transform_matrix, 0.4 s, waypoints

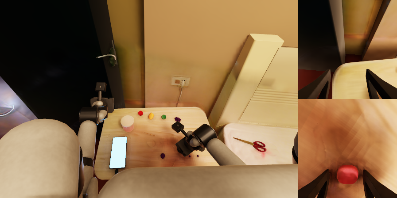R 385 -114 14, 23 17 -96, 58 -82 -1, 47. L 586 262 136, 82 -6 -58, -7 -100 0, 50. Base. Camera 62 61 702, 69 -2 -72, -2 -100 0
right matrix: 0.785 0.576 0.227 0.385 0.550 -0.817 0.173 -0.114 0.285 -0.011 -0.958 0.014; gripper: 0.047
left matrix: 0.575 -0.071 0.815 0.586 -0.041 -0.997 -0.059 0.262 0.817 0.001 -0.576 0.136; gripper: 0.050
base: 0.000 0.000 0.000

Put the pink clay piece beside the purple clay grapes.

right matrix: 0.779 0.581 0.236 0.386 0.557 -0.814 0.166 -0.115 0.289 0.002 -0.957 0.015; gripper: 0.026
left matrix: 0.578 -0.081 0.812 0.587 -0.046 -0.997 -0.067 0.262 0.815 0.002 -0.580 0.136
base: 0.000 0.000 -0.001
